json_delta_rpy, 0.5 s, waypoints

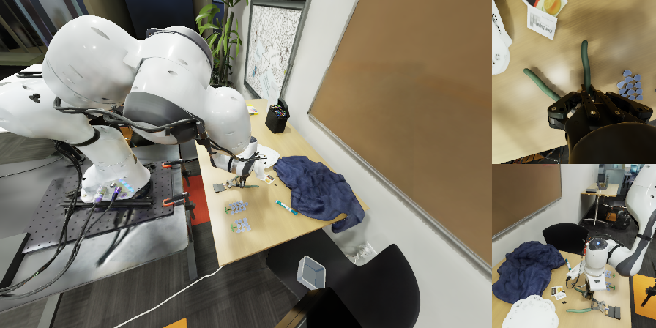R 488 -53 26, 0 0 -100, -42 -91 0, 15. Camera 250 -507 754, 33 61 -73, 92 -37 10

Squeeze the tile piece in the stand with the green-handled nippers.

{"arm": {"position": {"x": -0.8, "y": 0.0, "z": -7.6}, "rotation": {"roll": -0.1, "pitch": 0.0, "yaw": 0.1}, "grip": 0.00}}
